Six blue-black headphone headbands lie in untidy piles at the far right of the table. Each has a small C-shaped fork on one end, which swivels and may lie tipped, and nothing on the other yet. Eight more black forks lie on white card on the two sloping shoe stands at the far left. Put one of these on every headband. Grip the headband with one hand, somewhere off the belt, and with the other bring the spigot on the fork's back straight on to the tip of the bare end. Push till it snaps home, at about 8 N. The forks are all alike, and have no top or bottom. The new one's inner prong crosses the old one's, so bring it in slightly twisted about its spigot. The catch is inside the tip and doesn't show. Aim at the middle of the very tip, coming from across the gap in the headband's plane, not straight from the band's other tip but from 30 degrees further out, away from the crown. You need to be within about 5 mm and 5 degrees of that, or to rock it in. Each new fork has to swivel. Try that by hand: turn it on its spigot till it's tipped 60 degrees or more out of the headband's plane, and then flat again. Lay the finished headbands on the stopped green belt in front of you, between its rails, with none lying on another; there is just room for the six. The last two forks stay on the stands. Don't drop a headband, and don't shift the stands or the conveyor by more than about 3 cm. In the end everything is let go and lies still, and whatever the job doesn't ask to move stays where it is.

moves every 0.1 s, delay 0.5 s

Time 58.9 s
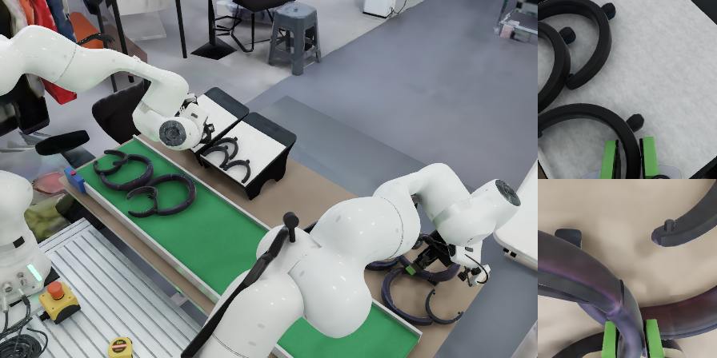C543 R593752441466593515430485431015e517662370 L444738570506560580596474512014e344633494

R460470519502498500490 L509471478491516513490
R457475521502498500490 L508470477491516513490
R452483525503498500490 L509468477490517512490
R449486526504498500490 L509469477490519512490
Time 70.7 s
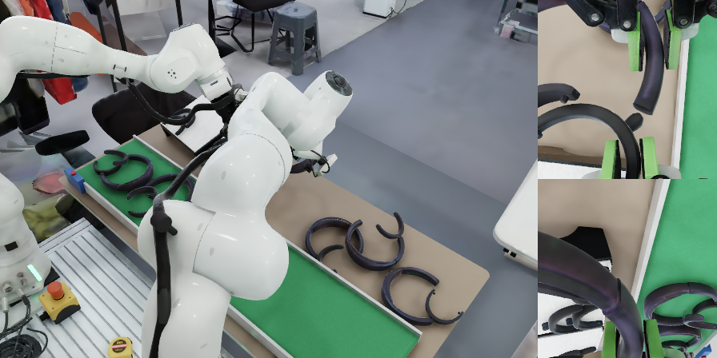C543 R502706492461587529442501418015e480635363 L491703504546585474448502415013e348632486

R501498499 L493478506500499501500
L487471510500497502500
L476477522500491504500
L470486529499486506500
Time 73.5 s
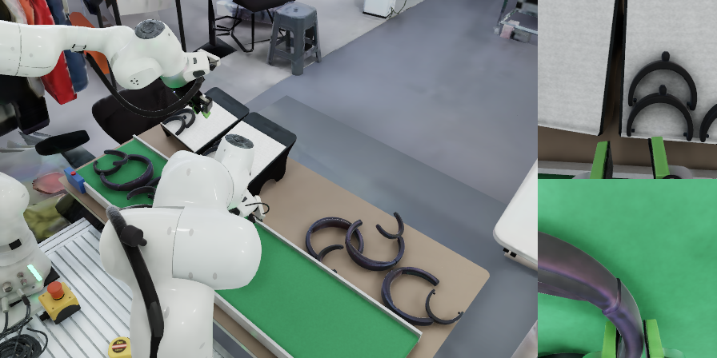C543 R460752463472596495519500402015e469633361 L453704548524591534581500442025e333627470

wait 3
R499500500500500500516 L501502500501498500500
R499500500500500500516 L502503500501497499500
R500500500500500500516 L505505500502494499500
R501500499500500500508 L507507501503491499500
R501493499 L511510501505489498500
R502486499 L512510501505487497500
R509472500500504500500 L512510502506486497500
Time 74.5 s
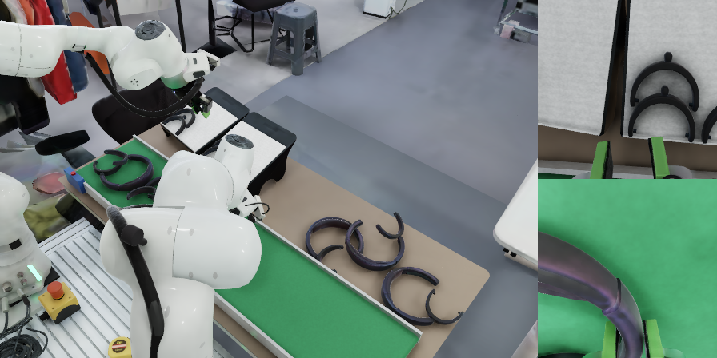C543 R459752463472596495519501402019e469633361 L452705548524591535582500443025e333627470

R517465500499508499500 L513510501506486497500
R534467500499518497500 L514511501506486496500
R546474500499527495500 L513511501507486496500
R557483500500532495500 L513512502507485495500
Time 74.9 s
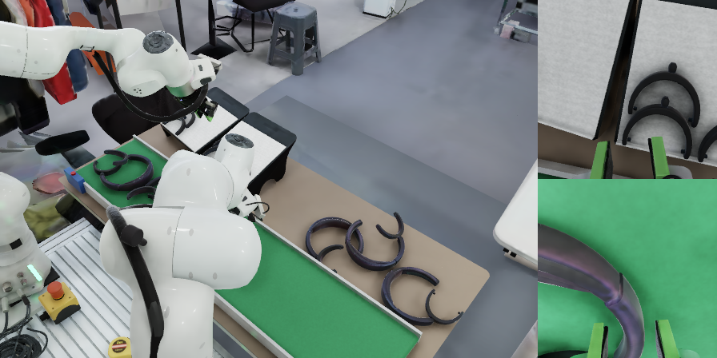C543 R460751463472596496519501402030e469633360 L455708548520588543590501456025e335627473

R559486501500535496500 L514512500508485494500
R560491501501537497500 L515513501509485494500
R560495502502537497500 L516513501509485493500
R560500501503536499500 L517513501510485492500
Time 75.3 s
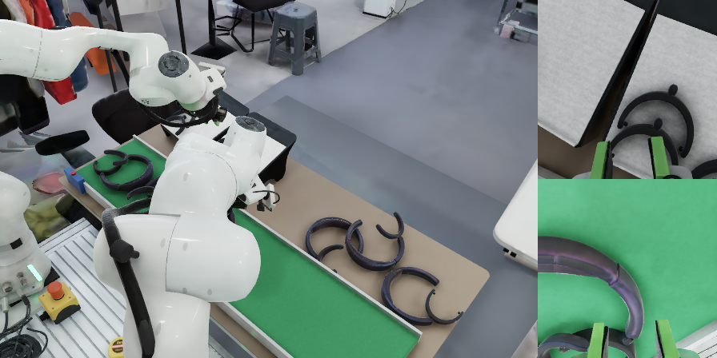C543 R470738465474597501498500400030e469630354 L459713548515583554597499475025e340629479

R560503502504536501500 L516514502510485491500
R560504503505536503500 L514514500509487492500
R559504504506536503500 L513511501508489493500
R559502504507536505500 L509507502506493495500
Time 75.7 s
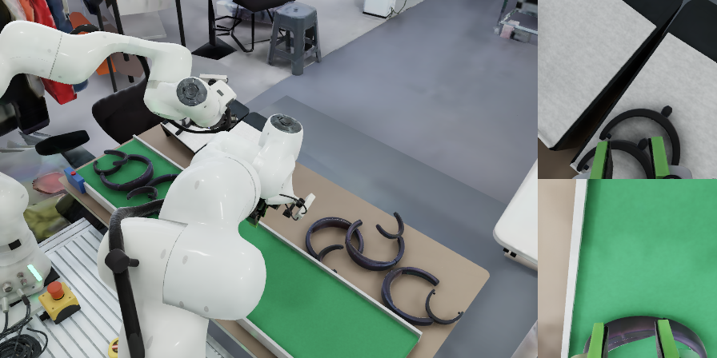C543 R496732466483597514446502416030e472629350 L464718548508575566600492498025e347632487

R560502504508536506500 L507505501504495497500
R557502504508533507500 L503502501502498498500
R553502505508530508500 L502501500
R537501505506522507500
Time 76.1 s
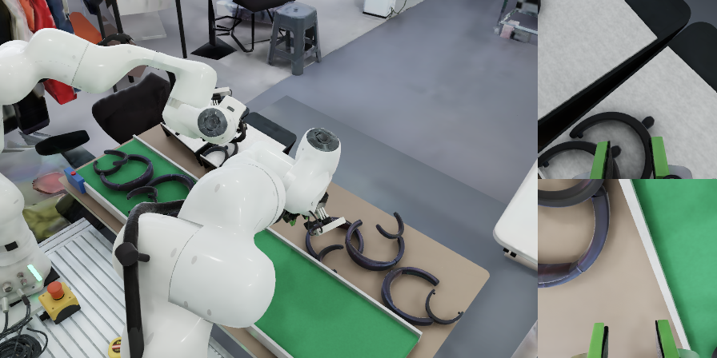C543 R523733466492596528409505459030e476629350 L470723548502564577596478516025e357638493

R525501503504514504500
R508500503502506502500
R502499501
hold
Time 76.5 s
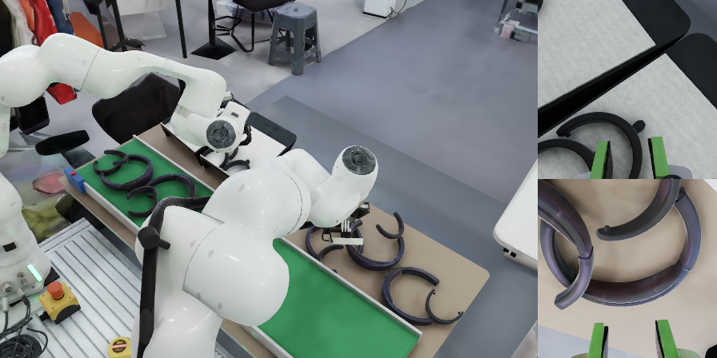C543 R548734467502591541401497511030e481631354 L472725549500560580594474520025e361640495

hold
hold
hold
R499507500 L501504502
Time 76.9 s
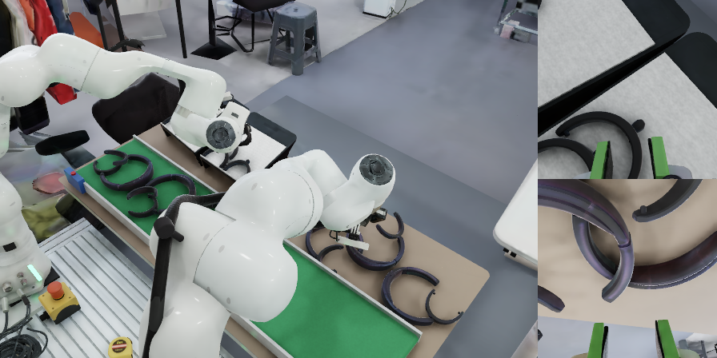C543 R557734468505589545405491528030e484633357 L472725549500560580594473520025e361640495

R499515500 L502508504
R499529502 L505516506
R499537505500500499500 L507519508
R499538507 L507518508
R500534508 L506515507
R501524508 L505513506
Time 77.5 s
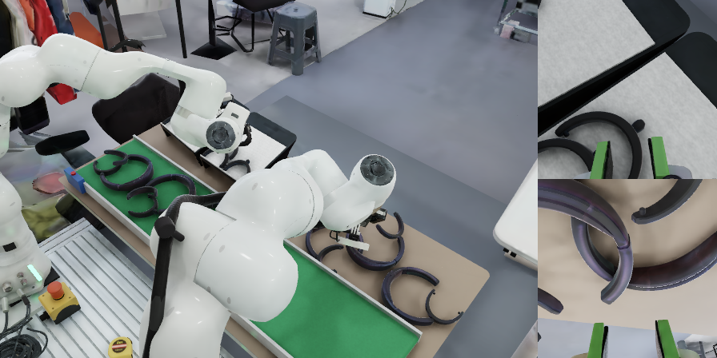C543 R557736468504589545404490528030e484634358 L472726549500560580594473520025e361641495

R501519507 L505513505
R500511505 L504510504
R500507503 L503506503
R500503502 L502502502
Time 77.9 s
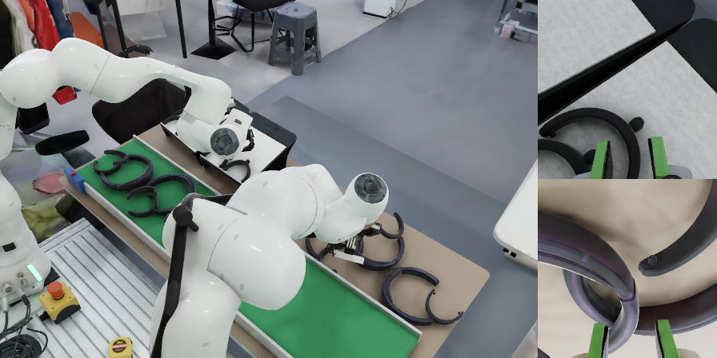C543 R556751470504590544404491528030e487638364 L474733552500560580594474520025e365644498

L502501501
hold
hold
hold
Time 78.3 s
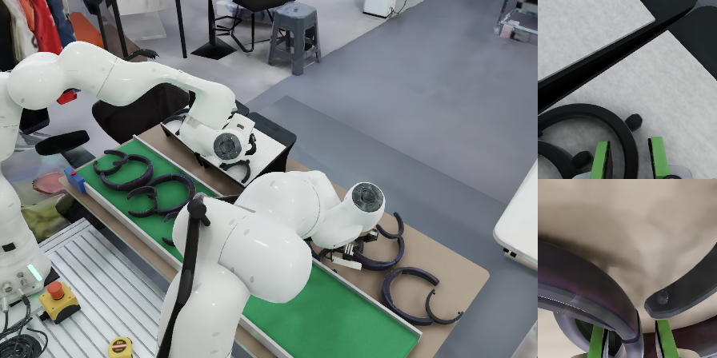C543 R557758472504590544404491528030e490641368 L475738554500560580594474520025e367647500

hold
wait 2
R500499500500500499470 L500500500500500500475
R500499500500500499470 L500500500500500500475
R500500499500500500473 L500500499500500500479
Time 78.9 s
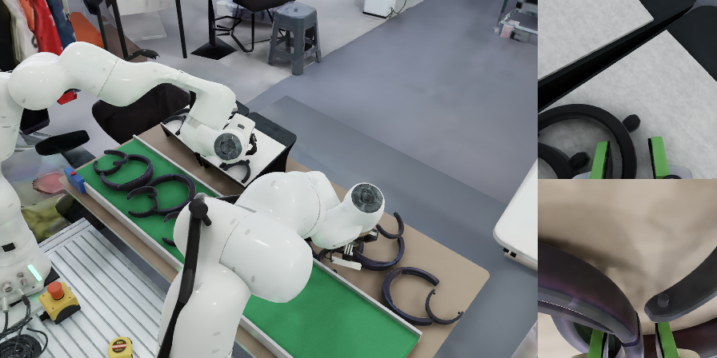C543 R556758472504589545404491528030e490642369 L475738554500560580594473520025e367647500

R500500499499500500482 L500500499500500500486
R500499499499500500485 L500500499500500500486
R500499499500500500485 L500499500500500500486
R500494500500500500485 L498494499
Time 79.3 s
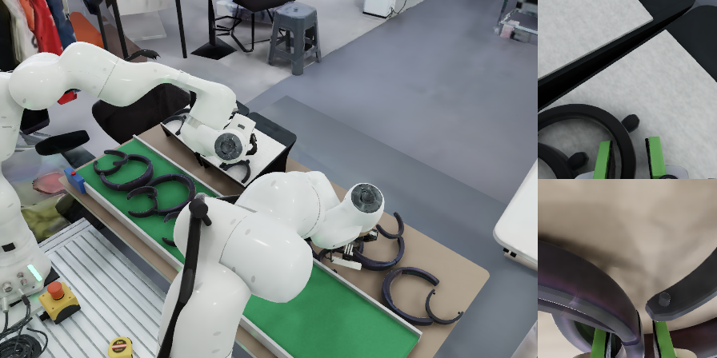C543 R557758473505589545404491528022e490642369 L475738554500560580594473520017e367647500

R500490500 L497489498
R499477500 L494476493497503503490
R499469500 L492468488495506506490
R494460501499497500490 L491460483491512511490
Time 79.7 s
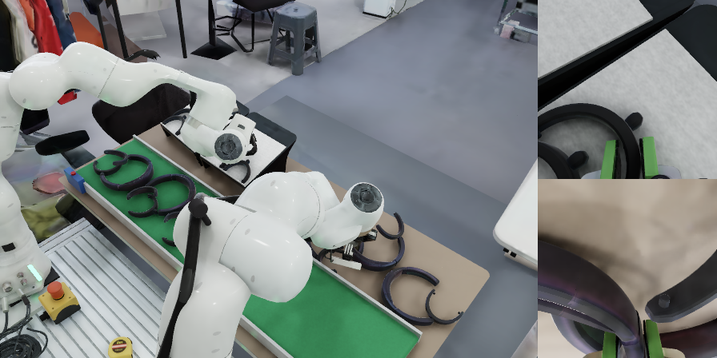C543 R557758472505590544404491528014e490642369 L476738554500560580594473520013e367647500

R490458501498494499490 L491462480488518516490
R482457504497490499490 L492462479486522517490
R477457506497485498490 L492462480485523516490
R472465509497478498490 L492467478486524515490
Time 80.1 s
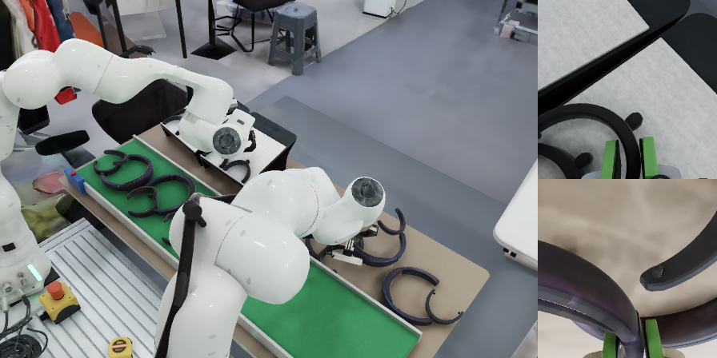C543 R557752473505589545404491528014e488640366 L475732552500562579596477518013e364644497

R469473509496472497490 L492470478487526514490
R465480511497468498490 L493479478487528512490
R464481512499466498490 L492486478487529511490
R465482511501466499490 L493494478487531509490
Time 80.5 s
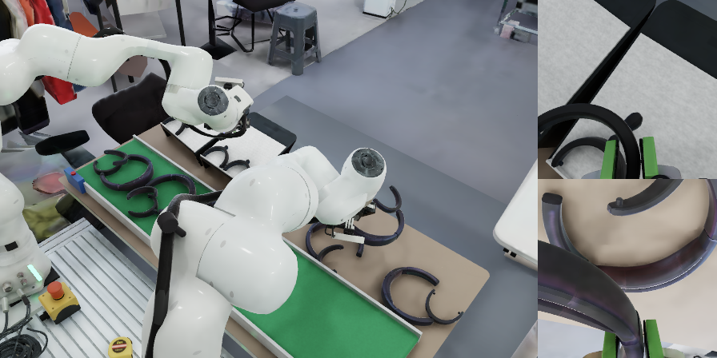C543 R551734474501590543401494515014e483635360 L472714544505575566600501491013e353635490

R465482512502466500490 L494495478488532508490
R464481512503465501490 L493494479489532505490
R464481513504466501490 L492494478489532504490
R467483512506468502490 L492494479490533501490
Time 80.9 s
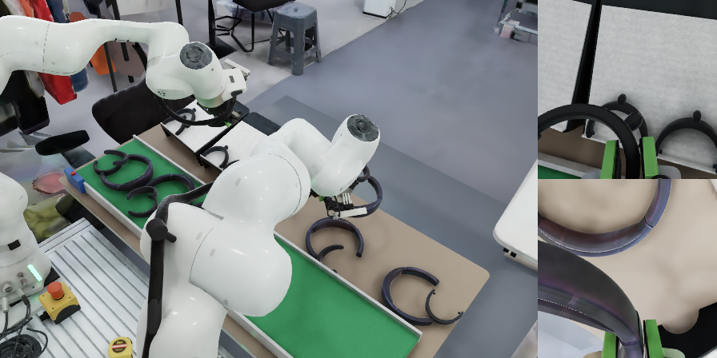C543 R536722478487592536404498471014e481633358 L469703535511587547586515451013e345630483

R468484511507470503490 L493494479490534500490
R479488508505479502490 L498496481491535497490
R487492506503487501490 L503498482491535495490
R495497503502494501490 L514503489492533493490
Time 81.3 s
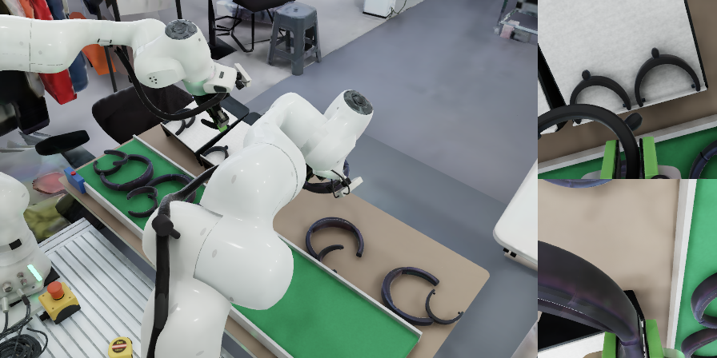C543 R519715483470591528432500426014e482635361 L467700525518595524550512414013e340628477

L522507493493533492490
R502500500 L531507494494525492490
L532506493496518493490
L532502489499511496490
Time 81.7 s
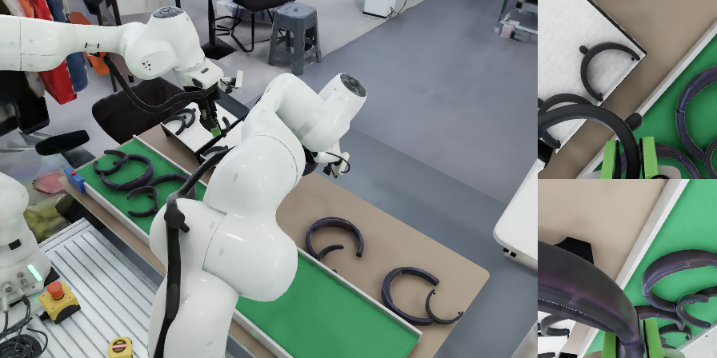C543 R507709487458588522465506407014e483637365 L466698516526597499499499400013e338628474

L531502488499505498490
L524501493
L516501496500501499490
L506500499
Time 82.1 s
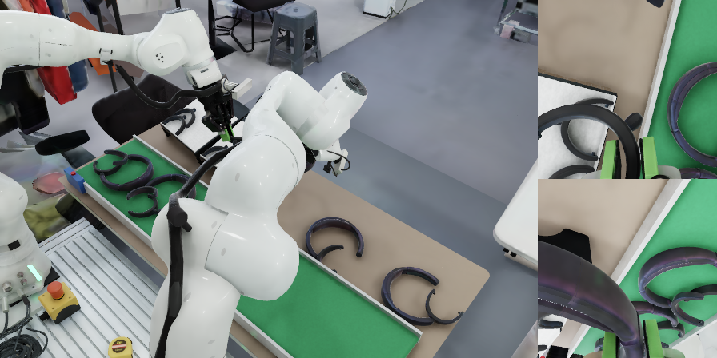C543 R506708487457587521468507406014e484638365 L475702513531592478457493410013e343630484

L502499500
hold
hold
hold
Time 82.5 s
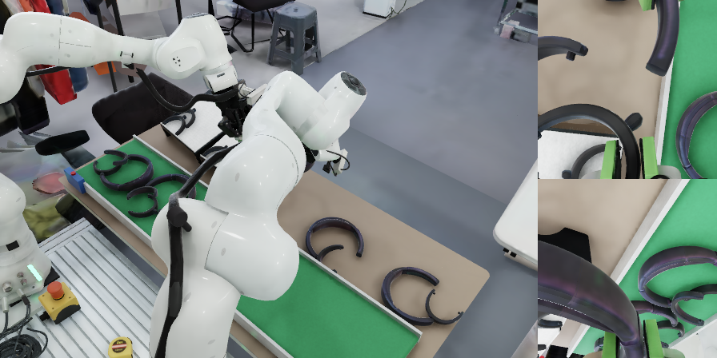C543 R506708487457587521468507406014e484638365 L487703508532591473449493414013e350634491

hold
L503498498499500500490
L505498496497500500490
L507497492496501501490
L508497491496501501490
L506498491
L502500491
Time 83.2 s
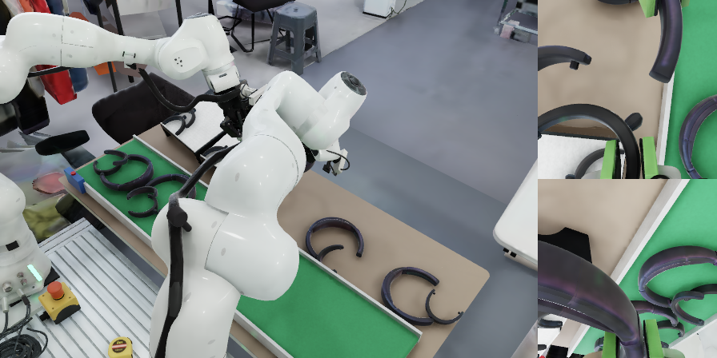C543 R506708487457587521468507406014e484638365 L488703508532591474449493414013e351635492

R500500503499501500490 L501501491
R499499507499502500490 L501501490
R498499511499503500490 L501501490
R497498513499504501490 L501501488
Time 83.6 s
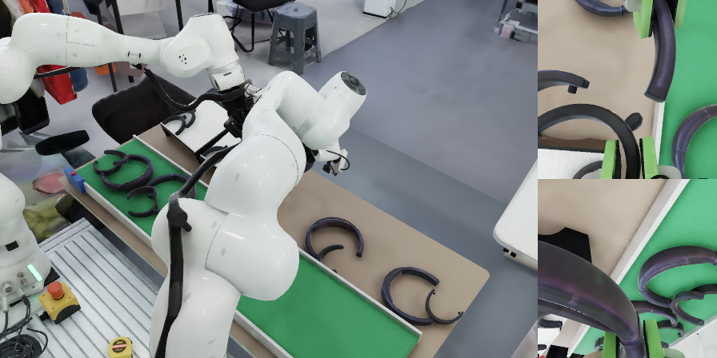C543 R506708487457587521468507406014e484638365 L490702505531590469448489415013e354636493

R497498511 L502500488
R498498509 L502499489
R497498508 L502500488
R497498508 L502500488
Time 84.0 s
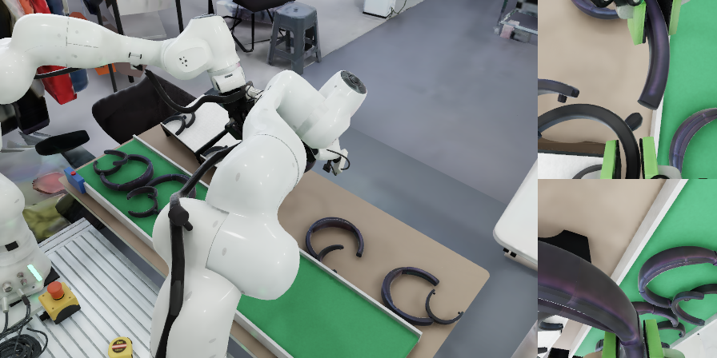C543 R507708488457588520466505406014e484638366 L491702504531590470449489415013e354636493

R497498508 L502500488
R497498508 L502500488
R497498508 L502500488
R497498508 L502500488
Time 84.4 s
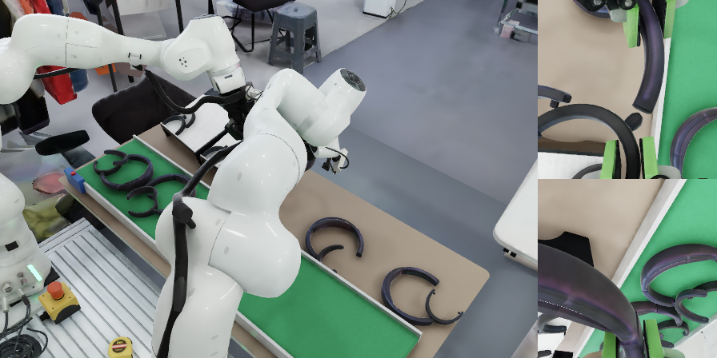C543 R507708489457588520465503407014e485639367 L491702504531590470449490415013e354636493

R498498506 L501500490
R498499505 L501500493
R499499503501501500490 L501500495
R499500502 L501500498499500500490
R500500500500500500490 L500499500
R500500498 L500499502500500500490
R500500498 L500499502
R500500498
R500501498
R500501498
R501501498
R501500498
R501500498
R500501498
R500501498
R500501498
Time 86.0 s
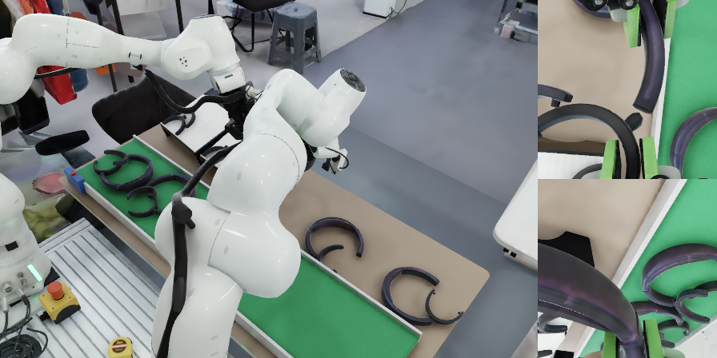C543 R507708489457588520464504407014e485639368 L491702504531590470449489415013e353636493

R500503499500499504490 L500501501501500495490
R499505500500498509490 L500501501501501491490
R498507501499497515490 L499503499501500486490
R497506502499497516490 L499503499501500484490
R496506502499498518490 L500502499500501481490
R494507501499498519490 L499502498500501480490
R494507502500498520490 L500502498500501479490
R494507502500497519490 L500503498501500480490
R494505502500498518490 L501502499500501481490
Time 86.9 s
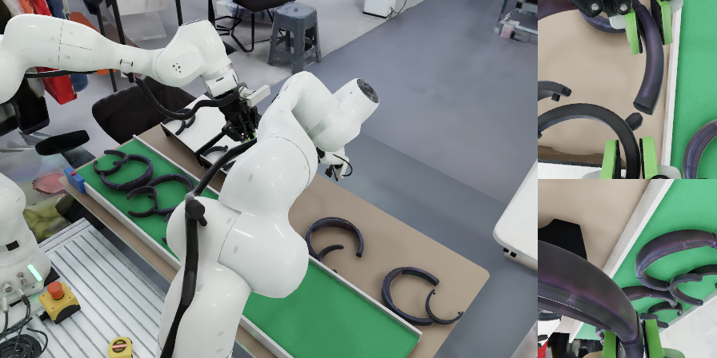C543 R506710489444580519466498406014e489643370 L491703504543585470446498416013e349633489

R494504502499498517490 L501501499500501483490
R495503502499498514490 L501501499500501486490
R495503502500498511490 L500501499501500488490
R497501502500499505490 L500499499500500493490
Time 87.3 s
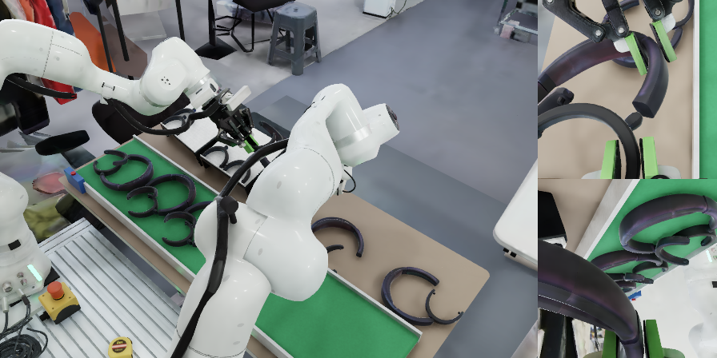C543 R504713489423561517470488405014e498651375 L491704504565570469446514417013e343630482

R498500501
L500498499
hold
L500501498
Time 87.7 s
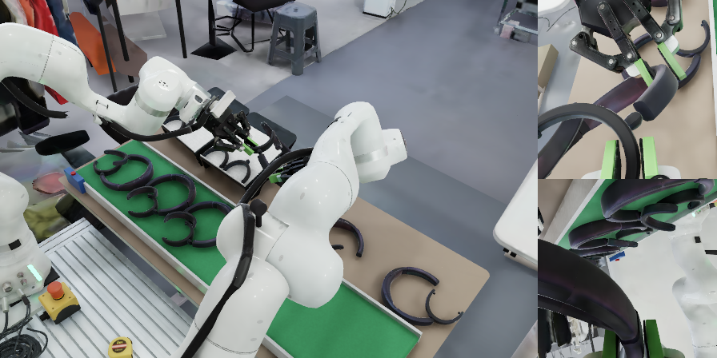C543 R502715489411542515476482405014e504659379 L491705504578553468449526418013e342629481

hold
hold
hold
hold
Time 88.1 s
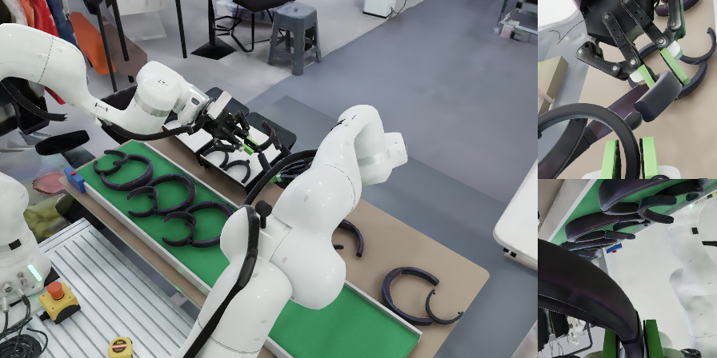C543 R502715489409540515476481405014e506661379 L491704504581550468450528418013e342629480

hold
hold
R502498501500501495490 L500499499500499504490
R504497501500502489490 L499499499500499509490
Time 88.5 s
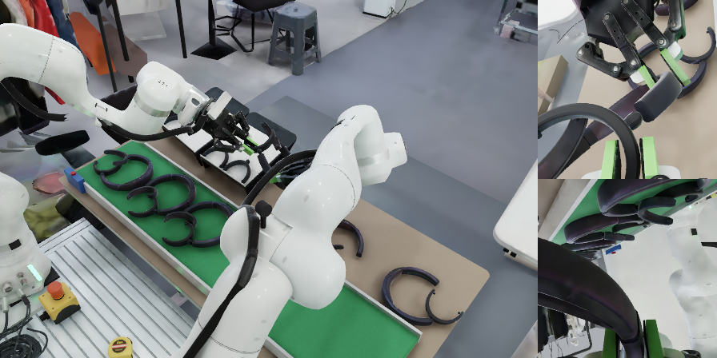C543 R502715489409540514477481405014e505660379 L491704504580550468450528418013e342629480

R506494501501503482490 L499498499500499514490
R506493500501503479490 L499499498499499516490
R506494500501503477490 L499500498499499518490
R506493500501503477490 L500500499499500519490
R505493500501503478490 L500500499499500519490
R505492500501503479490 L501500499499499518490
R504494500501502483490 L501501499500499514490
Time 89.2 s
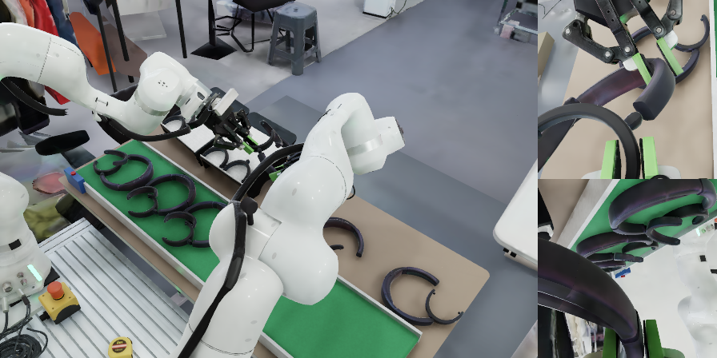C543 R503713489419556515472486405014e500654377 L491703504573561470449520417013e342629480

R503494500501502486490 L501500499500500512490
R501498500501502493490 L501502499499500506490
L501502499
L501503498
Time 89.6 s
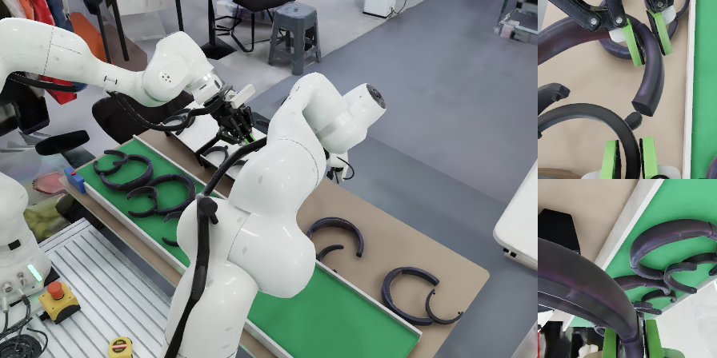C543 R506710489442580518467497406014e490644371 L491702504555578470447506416013e344630484

L501501498
hold
hold
hold
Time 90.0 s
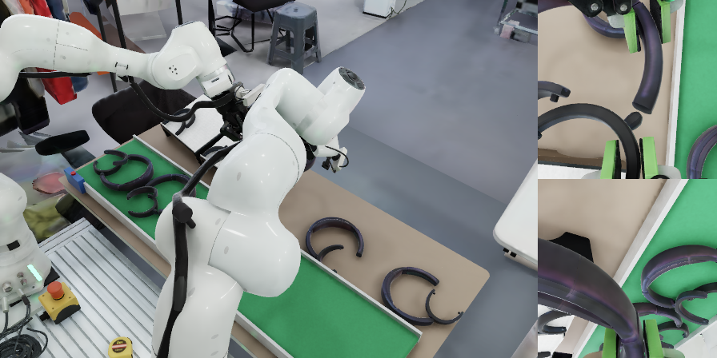C543 R507708489457588519465504406014e485639368 L491702504544585470447498415013e348632488

hold
L500501499500500500514
L500501499500500500512
L500501499500500500512
